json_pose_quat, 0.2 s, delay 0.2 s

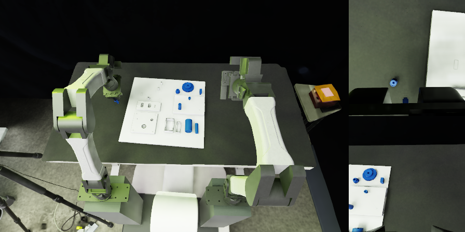R 334 -249 218, 72 -1 -69, -1 -100 1, 73. L 416 260 58, 39 2 -92, 5 -100 -1, 7. Camera -172 -42 878, 52 3 -85, 3 -100 -1
{"right": {"position": [0.334, -0.249, 0.218], "rotation": [0.004, 0.919, -0.001, 0.393], "gripper": 0.073}, "left": {"position": [0.416, 0.260, 0.058], "rotation": [0.008, -0.980, -0.022, -0.197], "gripper": 0.007}}

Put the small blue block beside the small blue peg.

{"right": {"rotation": [0.004, 0.920, -0.001, 0.392]}, "left": {"position": [0.391, 0.283, 0.045], "rotation": [0.005, -0.978, -0.019, -0.209], "gripper": 0.000}}
